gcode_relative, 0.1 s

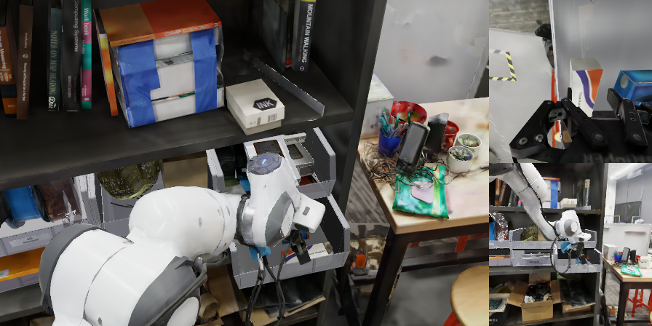R 602 -97 41, 22 -20 -95, 76 65 4, 60. Camera -135 -309 1013, 67 33 -67, 44 -90 0

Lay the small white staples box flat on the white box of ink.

G91 G1 X0.8 Y0.6 Z-0.3 A0.0 B0.0 C0.0 S59.3
